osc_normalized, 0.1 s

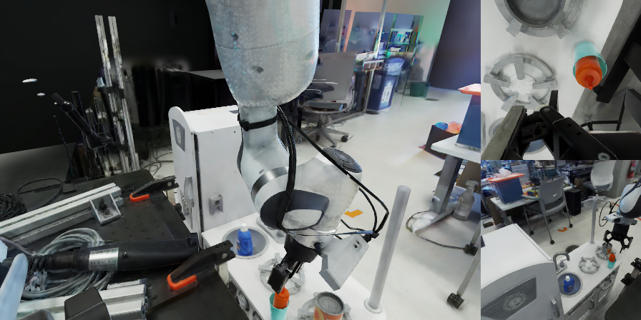R 536 -63 139, -7 24 -97, -94 -33 -1, 72. Camera 222 -418 647, 44 80 -41, 88 -48 0

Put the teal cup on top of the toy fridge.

[0.003, 0.001, 0.001, 0.000, 0.000, 0.000, -0.65]
